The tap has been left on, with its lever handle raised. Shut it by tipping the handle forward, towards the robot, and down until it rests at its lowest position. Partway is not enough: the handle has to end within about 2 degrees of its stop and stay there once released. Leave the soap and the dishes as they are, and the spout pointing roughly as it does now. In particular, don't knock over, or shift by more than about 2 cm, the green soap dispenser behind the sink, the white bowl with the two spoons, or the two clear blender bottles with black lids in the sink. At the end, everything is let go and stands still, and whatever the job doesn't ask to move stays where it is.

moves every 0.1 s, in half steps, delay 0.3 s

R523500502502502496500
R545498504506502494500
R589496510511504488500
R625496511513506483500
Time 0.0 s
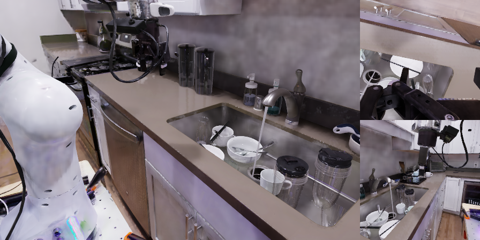C526 R480552437507599509425499566088e410462333

R655498513515506479500
R670498518517504478500
R678498523518504477460
R681496528518504477460
R681496532518504477460
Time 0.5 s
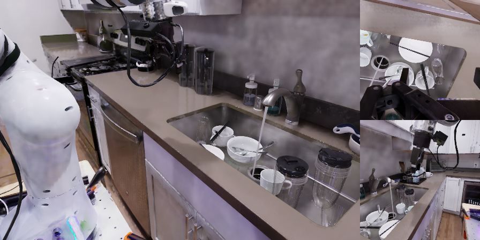C526 R500551439517597518429500570088e414461338

R682494537517504475460
R683494539517506475460
R682496541517506475460
R684496545517504475460
R685498546517504475466
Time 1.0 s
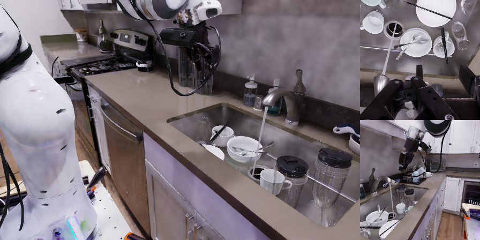C526 R531550444533590529433501574044e427458348

R685498549517504475476
R686498551517504475486
R686498555517506475500
R686498558519506474500
R685498561519506474500
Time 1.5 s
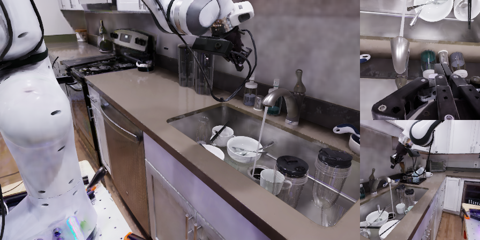C526 R562549451547580538437501577000e446460360

R686498562521506473500
R672498559520506476500
R658498556518504477500
R628496549514504482500
R605492543512502485500
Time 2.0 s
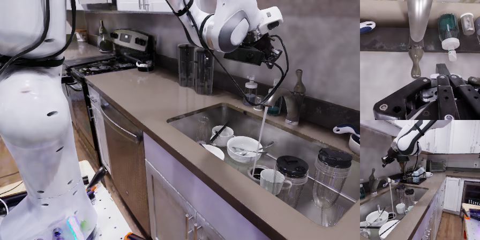C526 R592549460560567544441500581000e466469372

R570490532508500490500
R545486519505500492500
R528486511503500493500
R518486505503500493500
R513490501
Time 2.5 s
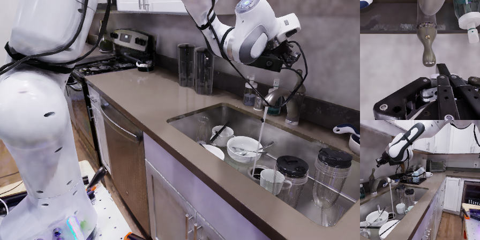C526 R608551466565560547442499582000e479479378

R510492501
R508496502
R507498503
R504498502
hold
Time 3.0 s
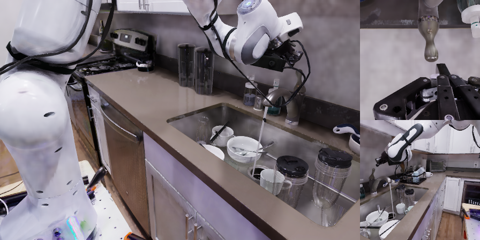C526 R609549466567558547443499582000e480480379

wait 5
R513500506
R530500514
R547502522
R559508529
R564514533
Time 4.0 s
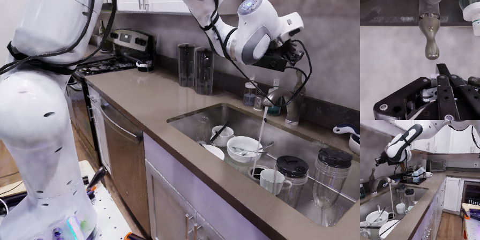C526 R611548467567556548442500582000e481482379

R565516535
R563522536
R562528539
R552538534
R543544527
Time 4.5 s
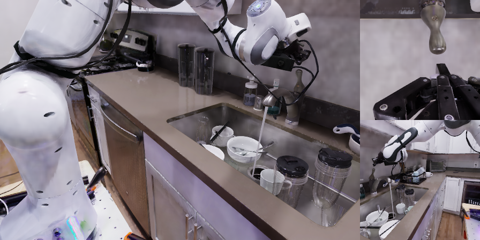C526 R620549472568556548442499582000e487489383

R525542513
R509536499
R496524490
R485516484
R479520478
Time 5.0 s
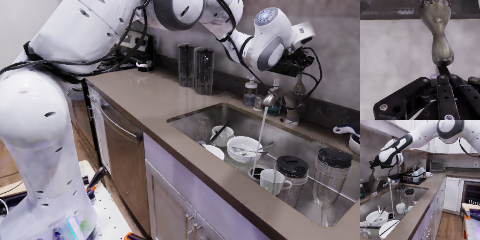C526 R626556477567556548442499582000e492497386

R472526475
R465532470495500503500
R460536466494500506500
R455548462494500509500
R452556462492500510500
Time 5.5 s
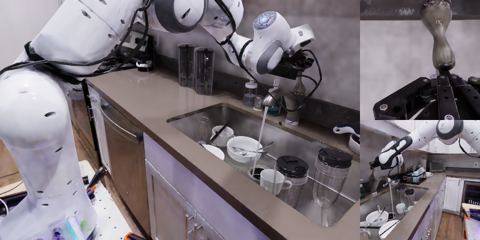C526 R626556476569554549442499582000e492498386

R456556464492500510500
R459554465492498510500
R463548467494498509500
R463550467494500509500
R464550469494500509500
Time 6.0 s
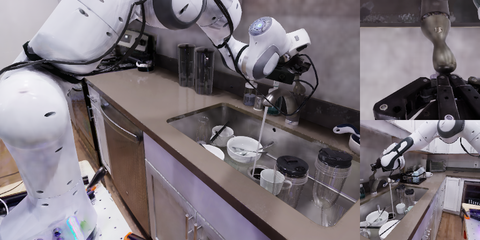C526 R623560474569553549443500582000e491496386

R465548470494500509500
R462554470492500510500
R461558468490498511500
R461560468491498513500
R461560468490498514500
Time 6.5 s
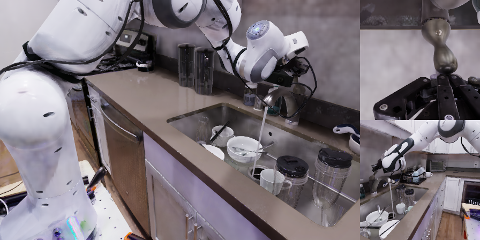C526 R622561473570552549443499582000e491496385

R462560470490498514500
R462560470490500514500
R462560470490500514500
R462560470490500514500
R462560470490500514500
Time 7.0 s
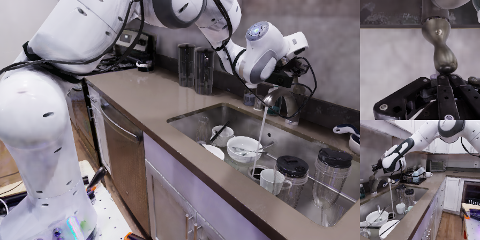C526 R621561473570551550442500582000e491496385

R462560470490500514500
R476532480490500514500
R492504491490500514500
R493478493490500514500
R496454493491500513500
R483434485492500510540
R470426474494500509540
R445434457494500509540
R422448440494500509540
R406466429492502510540
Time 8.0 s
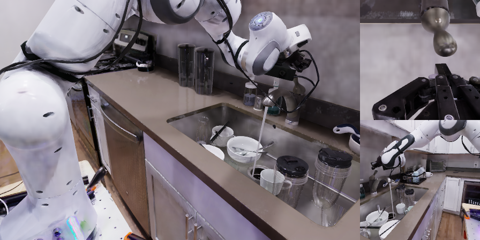C526 R622553474569554549442500581013e489492383

R400478424495502510540
R408486433495502508540
R421494439495500508537
R440500453497500507528
R456504464496500505518
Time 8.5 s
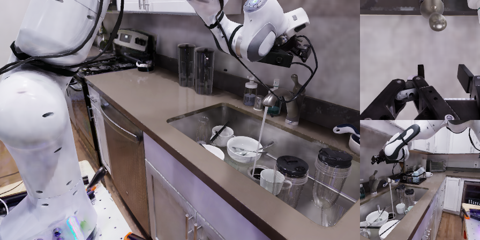C526 R613544468568555549442500581060e482482379

R469504473498500504509
R474504478
R478502481
R480500480
R482498483
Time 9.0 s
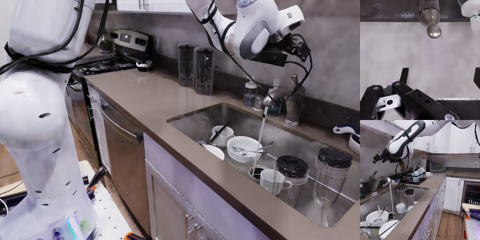C526 R608544464567556548442499581088e478477375

R485498488
R490498492
R496500498
hold
R504502502
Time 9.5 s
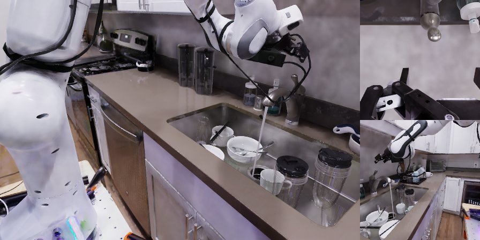C526 R605544462567557548442499582088e476475374

R504502502
R505502504
R505502504
R505502504
R505502504
R505502504
R505502504
R505502504
R505502504
R506502501
R506500501
R506500501
R506498501
hold
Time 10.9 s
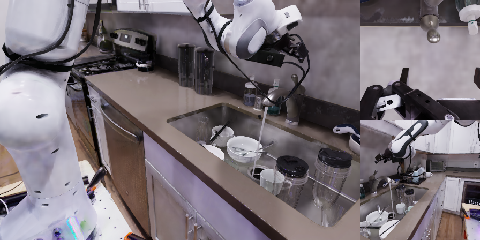C526 R605544462566558548442499581088e476475373

hold
hold
hold
hold
hold
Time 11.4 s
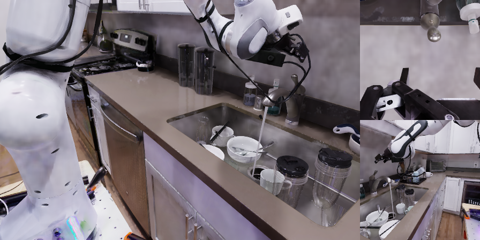C526 R605544462567557548442499581088e476475374

hold
hold
hold
hold
hold
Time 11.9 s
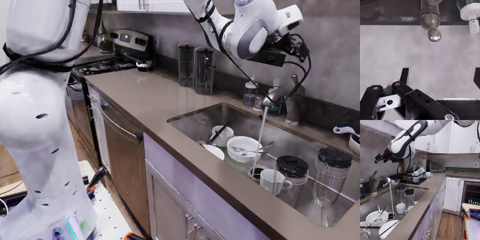C526 R605544462567557548442499581088e476475374

hold
hold
hold
hold
hold
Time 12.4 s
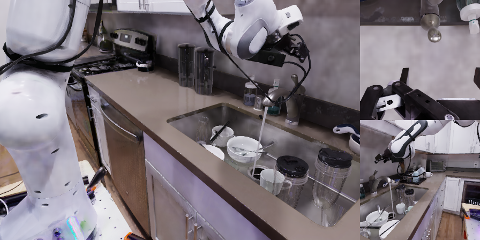C526 R605544462566557548442499581088e476475374

done
